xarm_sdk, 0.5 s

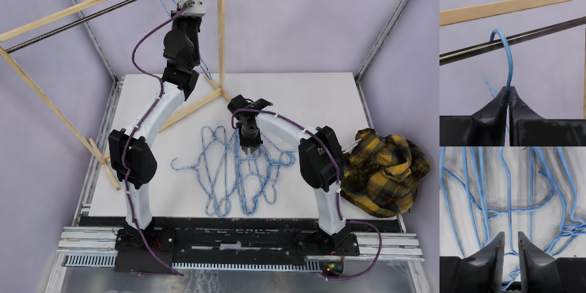R 327 -51 71, 19 1 -98, 11 -99 1, 17. L 565 157 508, 89 10 45, 21 -96 -20, 3. Camera -160 16 962, 49 4 -87, 3 -100 -3
right.set_servo_cartesian([326.8, -51.0, 70.8, 179.3, -10.8, 6.2])
right.set_gripper_position(165)
left.set_servo_cartesian([565.3, 157.5, 507.6, -23.7, -60.5, -146.8])
left.set_gripper_position(32)

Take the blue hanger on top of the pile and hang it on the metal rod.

right.set_servo_cartesian([336.6, -48.0, 52.1, 180.1, -11.8, 6.5])
right.set_gripper_position(170)
left.set_servo_cartesian([566.0, 154.2, 505.8, -19.7, -67.7, -151.3])
left.set_gripper_position(0)
